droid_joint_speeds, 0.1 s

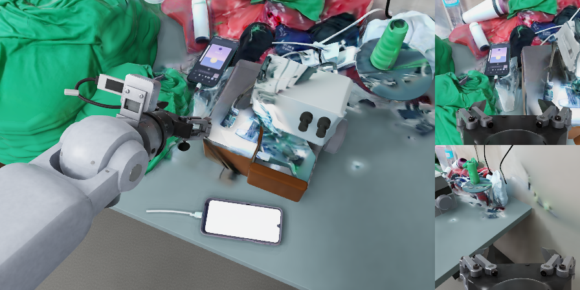R joints -131 50 109 122 51 -35 -54, 302 -451 252, 76 30 -58, 38 -93 1, 90. L joints 134 10 -82 -107 -92 23 -9, 559 325 136, 67 -25 -70, -34 -94 1, 90. Camera 181 249 731, 46 2 -89, 5 -100 0

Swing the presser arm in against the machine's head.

[0.00, 0.00, 0.00, 0.00, 0.00, 0.00, 0.00, 0.00, 0.21, 0.37, 0.00, 0.29, -0.15, -0.25, -0.03, 0.00]
